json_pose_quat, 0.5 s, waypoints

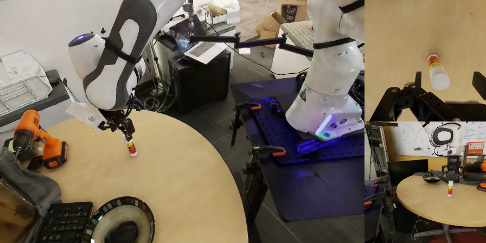R 642 -51 121, 3 0 -100, 76 -65 2, 77. Camera 420 451 641, 0 -71 -70, -99 9 -9
{"arm": {"position": [0.642, -0.051, 0.121], "rotation": [0.006, 0.909, 0.416, 0.011], "gripper": 0.077}}

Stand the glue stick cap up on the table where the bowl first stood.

{"arm": {"position": [0.630, -0.051, 0.175], "rotation": [0.001, 0.908, 0.418, -0.001], "gripper": 0.088}}
